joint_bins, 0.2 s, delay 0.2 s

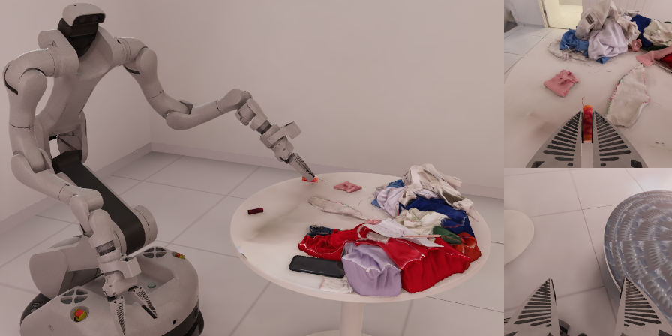R joints -68 0 0 -102 -1 -54 -1, 431 -240 -203, 50 -2 -86, 0 -100 3, 119. L joints 53 29 -24 -109 -54 69 30, 563 533 67, 65 27 -71, 39 -92 1, 16. Base. Camera 1565 -1232 836, -55 76 -34, 81 58 0

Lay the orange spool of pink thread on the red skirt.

128 128 128 128 128 128 128 252 128 128 128 128 128 128 129 26 128 128 128
